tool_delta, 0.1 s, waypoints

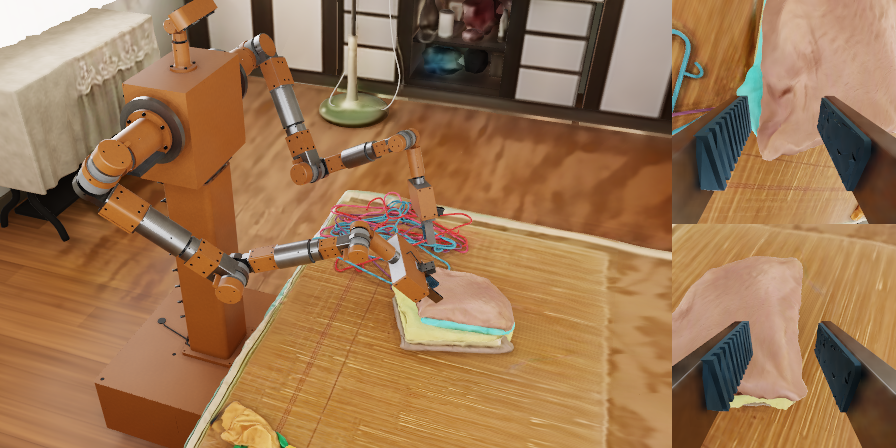R 249 1138 1366, 67 73 12, 8 8 -99, 42. L 262 1142 1604, 20 92 -33, 7 -35 -93, 43. Camera 1350, 0 56 83, 100 0 0

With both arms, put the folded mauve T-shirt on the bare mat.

R496502504499495501501 L495499512500502500499
